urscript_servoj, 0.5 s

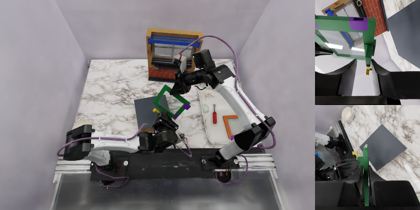R joints 28 90 100 -56 -41 -6, 274 -35 306, 14 82 -55, 81 -41 -41, 10. L joints -83 80 46 2 -60 82, 204 12 216, 91 -31 -26, -12 41 -90, 35. Camera -167 47 949, 50 -1 -87, -2 -100 0
servoj([0.4878, 1.5776, 1.7382, -0.9758, -0.7191, -0.1062]) # right
rq_move(225) # right
servoj([-1.4520, 1.3914, 0.7948, 0.0340, -1.0481, 1.4264]) # left
rq_move(149) # left

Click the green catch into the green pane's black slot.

servoj([0.4667, 1.5304, 1.6538, -0.8266, -0.6954, -0.0607]) # right
rq_move(255) # right
servoj([-1.3786, 1.3586, 0.9972, -0.3721, -0.9719, 0.9948]) # left
rq_move(151) # left
